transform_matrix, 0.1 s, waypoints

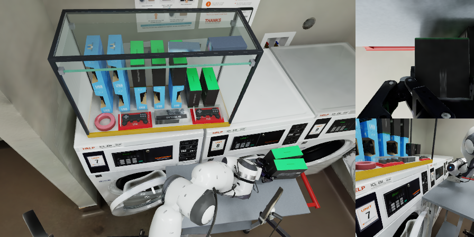R 455 -651 -129, 1 -92 -39, 100 1 0, 60. Camera 4 -12 1028, 58 -8 -81, -5 -100 7
matrix: -0.009 1.000 0.011 0.455 0.388 0.014 -0.921 -0.651 -0.921 -0.004 -0.388 -0.129; gripper: 0.060

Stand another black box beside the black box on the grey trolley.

matrix: -0.004 1.000 0.012 0.451 0.393 0.012 -0.920 -0.650 -0.920 0.001 -0.393 -0.128; gripper: 0.020
